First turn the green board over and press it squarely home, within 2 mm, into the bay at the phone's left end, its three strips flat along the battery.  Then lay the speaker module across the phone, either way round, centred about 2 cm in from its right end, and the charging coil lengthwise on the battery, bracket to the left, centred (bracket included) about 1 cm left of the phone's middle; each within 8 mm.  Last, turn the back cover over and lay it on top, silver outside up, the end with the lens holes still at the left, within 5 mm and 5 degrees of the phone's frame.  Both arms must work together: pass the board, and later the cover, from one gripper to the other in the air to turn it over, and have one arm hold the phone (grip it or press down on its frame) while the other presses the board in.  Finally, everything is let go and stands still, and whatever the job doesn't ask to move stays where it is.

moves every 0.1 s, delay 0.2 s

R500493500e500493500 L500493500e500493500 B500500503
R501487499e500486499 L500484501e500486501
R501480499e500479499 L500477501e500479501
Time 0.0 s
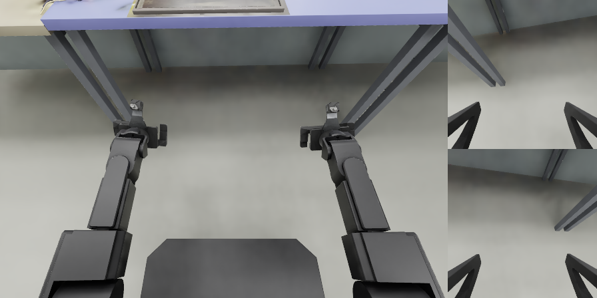C560 R578634347512556582598482498099e583607230 L437632347490555583599516501099e432607230

R501475499e500473499 L500472501e500473501
R500470499e500469499 L500468501e500469501
R500466499e500465499 L500464501e500465501
R501462500e500461499 L500460502e500461501
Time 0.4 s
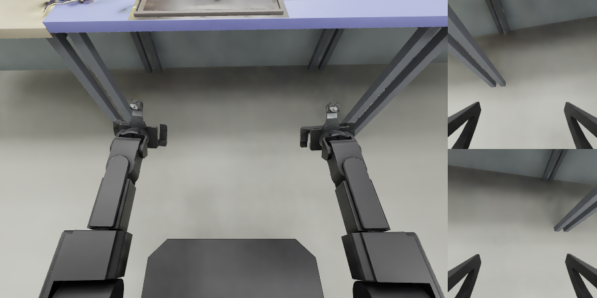C559 R579632350512556582598482498099e584605234 L439630351490555583599516501099e434605234

R500459500e500457499 L500457502e501457501
R501459500e499453499 L500457502e501453501
R500459501e498450499 L499456503e501449500
R499459501e497446499 L499456503e502446501
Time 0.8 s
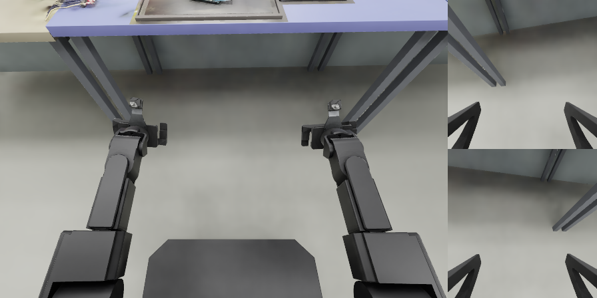C560 R578630348513557581598482497099e583606232 L438629349490556582599516501099e432606232

R499459501e496442499 L499456502e503442500
R499457502e495439499 L499455503e505439500
R499458502e494435499 L499455503e506435499
R499464502e493438499 L499462504e507438499
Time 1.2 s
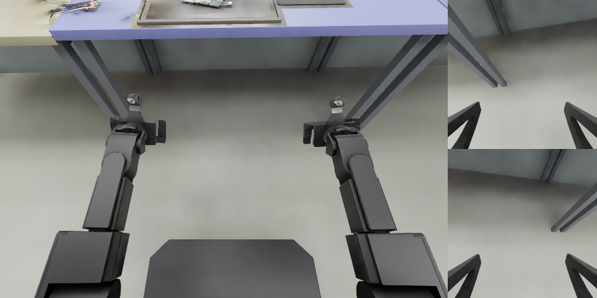C560 R580627346513557581598482496099e584605230 L439625348491557582599516500099e431605232

R500471501e491442498 L499468504e508442499
R499470500e490438498 L499466503e509438499
R500474500e490441498 L498469503e509441499
R500469500e490437498 L498465503e509437499
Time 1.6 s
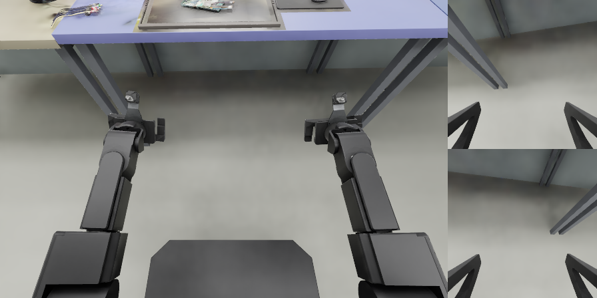C559 R572623347513556582598482497099e578604231 L432622348491556582599516500099e423604232

R500472500e490440498 L498469503e509440499
R500468500e490436498 L498464504e509436499
R500471500e490439498 L498467503e509439499
R500474501e490442498 L498470504e509442499
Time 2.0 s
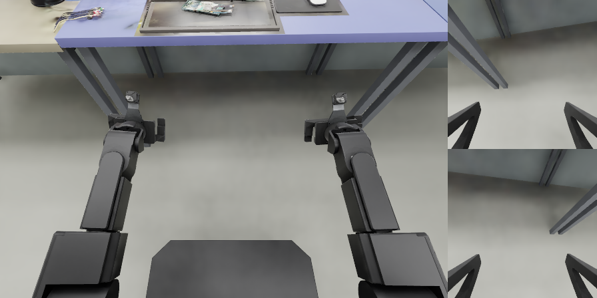C560 R576624347513557581598482497099e582605231 L436623348491556582599516500099e427605232

R500471500e490438498 L498466504e509438499
R500474500e490441498 L498469503e509441499
R500470500e490437498 L498465503e509437499
R500473500e490440498 L498469503e509440499
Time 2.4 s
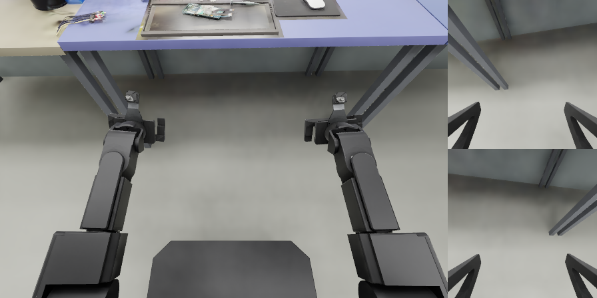C559 R576619352513556582598482497099e582600236 L436618352491556582599516501099e428600236

R500469500e490436498 L498465504e509436499
R500472500e490439498 L498468503e509439499
R500475501e490442498 L498470504e509442499
R500471500e490438498 L498467503e509438499
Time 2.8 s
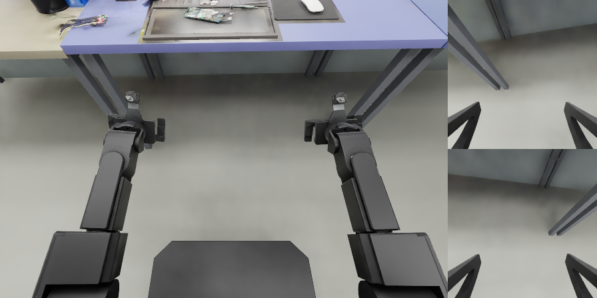C560 R574626348514556581598482496099e579607232 L434625350491556582599516499099e424607235

R500473500e490441498 L498469503e509441499
R500470500e490437498 L498465503e509437499
R500473500e490440498 L498469503e509440499
R500469500e490436498 L498464504e509436499
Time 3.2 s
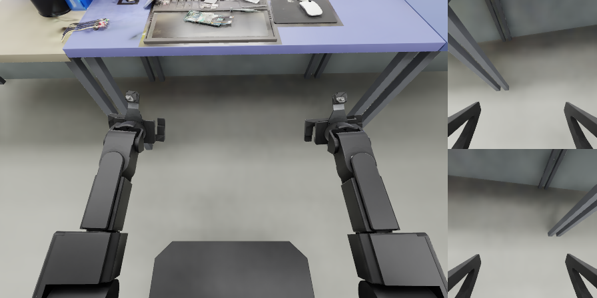C560 R577624347513556582598482497099e583605231 L437623348491556582599516500099e429605232

R500473500e490439498 L498468503e509439499
R500475501e490442498 L498470504e509442499
R500472500e490438498 L498466504e509438499
R500474500e490441498 L498469503e509441499
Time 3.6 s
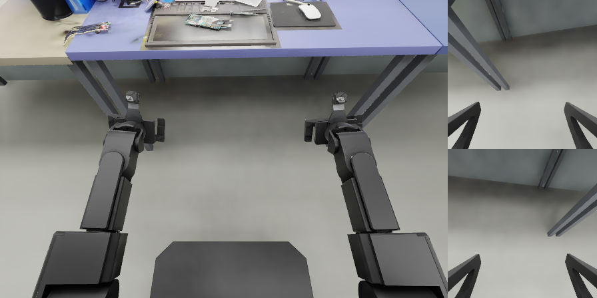C560 R576624349513556582598482497099e581605233 L435623350491556582599516500099e427605234

R500470500e490437498 L498465503e509437499
R500473500e490440498 L498468503e509440499
R500469500e490436498 L498465504e509436499
R500472500e490439498 L498468503e509439499
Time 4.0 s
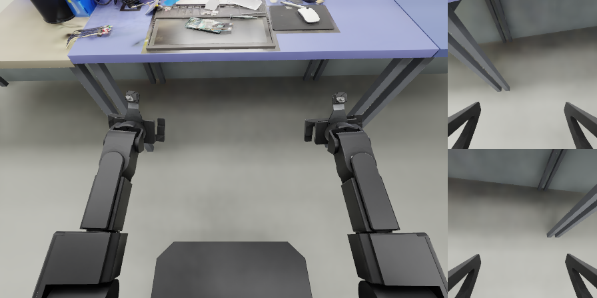C559 R576623347513556582598482497099e581604231 L435622348491556582599516500099e427604232

R500475500e490442498 L498470504e509442499
R500472500e490438498 L498467504e509438499
R500474500e490441498 L498469503e509441499
R500470500e490437498 L498465503e509437499
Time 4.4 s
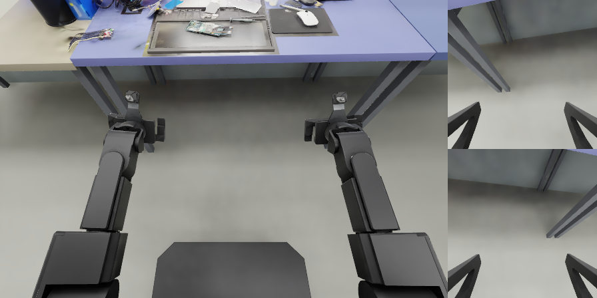C559 R577622351513556582598482497099e583603235 L437621353491556582599516500099e428603236

R500473500e490440498 L498468503e509440499
R500469500e490436498 L498465504e509436499
R500473500e490439498 L498468503e509439499
R500475500e490442498 L498470504e509442499
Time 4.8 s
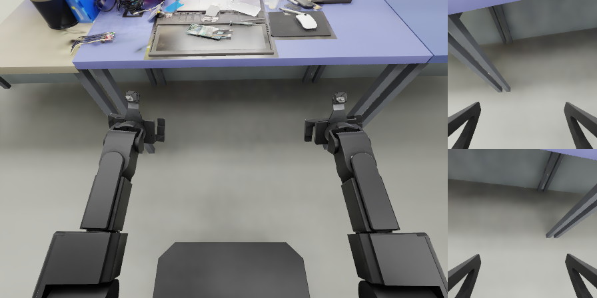C560 R578626347513556582598482497099e584607231 L438626348491556582599516500099e429607232

R500472500e490438498 L498467503e509438499
R500474500e490441498 L498469503e509441499
R500470500e490437498 L498465503e509437499
R500473500e490440498 L498469503e509440499
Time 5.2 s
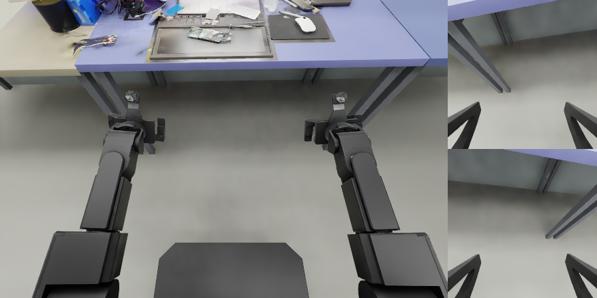C561 R578625345512556582598482498099e585606229 L438624344490556582599516501099e431606228

R500469500e490436498 L498465504e509436499
R500473500e490439498 L498468503e509439499
R500475500e490442498 L498470504e509442499
R500471500e490438498 L498467503e509438499
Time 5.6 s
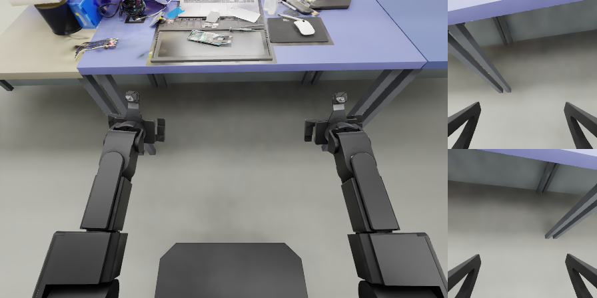C559 R573624347513556582598482497099e579605232 L433624348491556582599516500099e424605232

R500474500e490441498 L498469503e509441499
R500470500e490437498 L498465503e509437499
R500473500e490440498 L498469503e509440499
R500469500e490436498 L498465504e509436499
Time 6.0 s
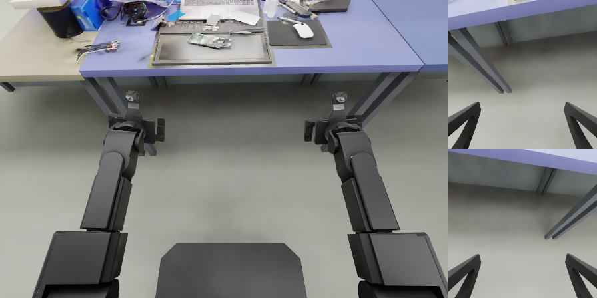C560 R576623348511556582598482499099e584605232 L435623346489556582599516502099e429605230

R500473500e490439498 L498468504e509439499
R500475500e490442498 L498471504e509442499
R500472500e490438498 L498467504e509438499
R500474500e490441498 L498470503e509441499
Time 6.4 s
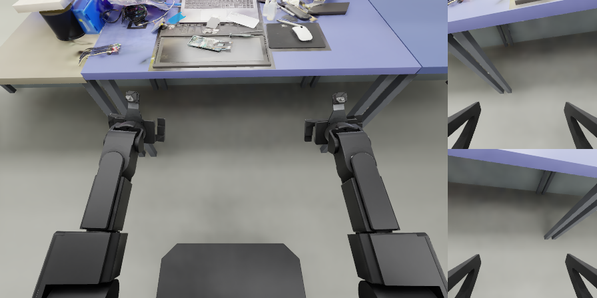C560 R577625347513556582598482496099e582606231 L437624349491556582599516500099e428606232

R500470500e490437498 L498465503e509437499
R500473500e490440498 L498468503e509440499
R500469500e490436498 L498464504e509436499
R500472500e490439498 L498468503e509439499
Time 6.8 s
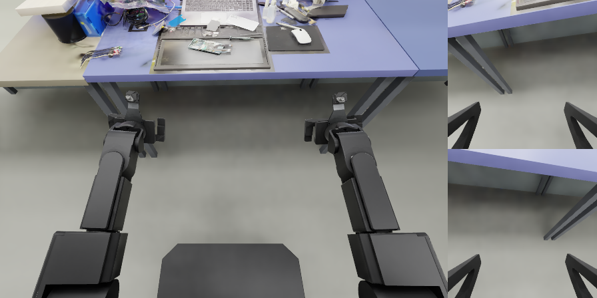C560 R580625347513556582598482497099e586606231 L440624348491556582599516500099e431606232

R500475500e490442498 L498470504e509442499
R500471500e490438498 L498467504e509438499
R500474500e490441498 L498469503e509441499
R500470500e490437498 L498465503e509437499
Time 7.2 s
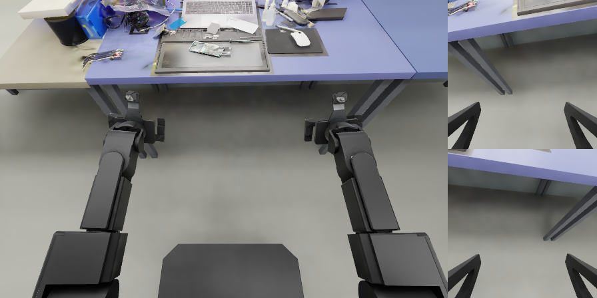C559 R577623349512556582598482497099e583604233 L437622349490556582599516501099e429604233

R500473500e490440498 L498468503e509440499
R500469500e490436498 L498465504e509436499
R500473500e490439498 L498468503e509439499
R500475501e490442498 L498471504e509442499
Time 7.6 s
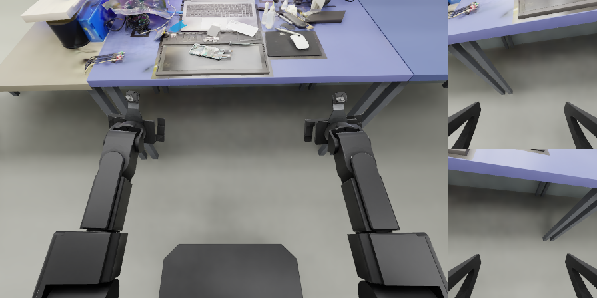C560 R581624347513556582598482497099e586605231 L440624348491556582599516500099e432605232

R500472500e490438498 L498467503e509438499
R500474500e490441498 L498470503e509441499
R500470500e490437498 L498465503e509437499
R500473500e490440498 L498469503e509440499
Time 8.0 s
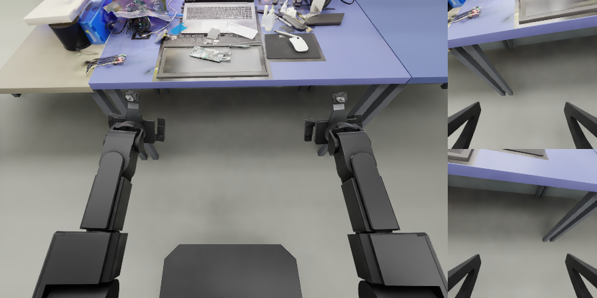C559 R576618346513556582598482497099e581600230 L436618347491556583599516500099e427600231

R500469500e490436498 L498464504e509436499
R500473500e490439498 L498468503e509439499
R500476500e490442498 L498470504e509442499
R500477500e490443498 L498472504e509443499
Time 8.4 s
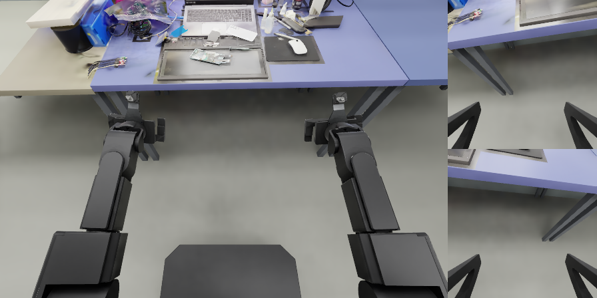C560 R577623349512556582598482498099e584604233 L437623348490556582599516502099e430604232

R500479500e490446498 L498474503e509446499
R501482499e491449498 L497478502e508449499
R500484499e491452498 L497479502e508452499
R500484498e492455498 L498481502e508455499
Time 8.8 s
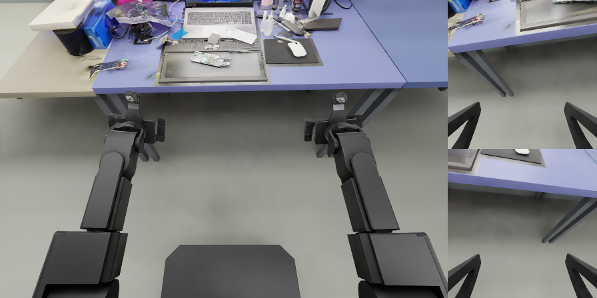C560 R579623349512555582598482497099e585603233 L439622350491555583599516500099e431603233

R500485498e492458498 L499481501e508458500
R499485498e492461498 L499481501e507460499
R500485499e492464498 L498481501e506463499
R501484499e494466498 L498482501e505466499
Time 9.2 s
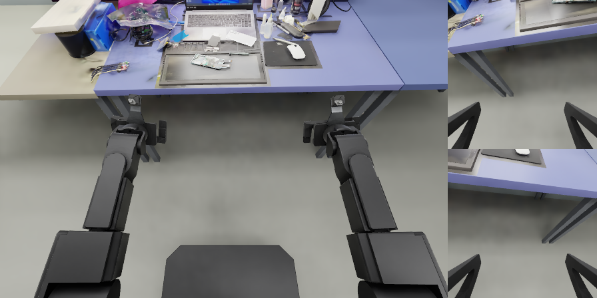C560 R583624347512555582598482497099e589602230 L444623348491555583599516500099e435602231

R502484499e496468498 L499482500e504469500
R501483499e497471499 L500481501e503471500
R499484499e497474499 L500482500e503474500
R499484499e498477499 L500483500e502477500
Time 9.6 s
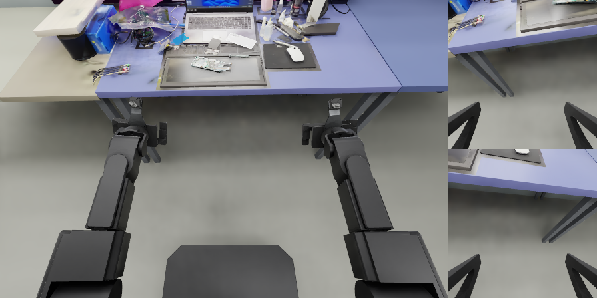C559 R578629347512556582598482497099e583604231 L437628348491555583599516501099e431604231

R500484499e499480499 L500483500e501480500
R500485499e500482499 L500484500e501482500
R501487499e500485499 L500487500e501485500
R500490500e499488500 L500490500e500488500
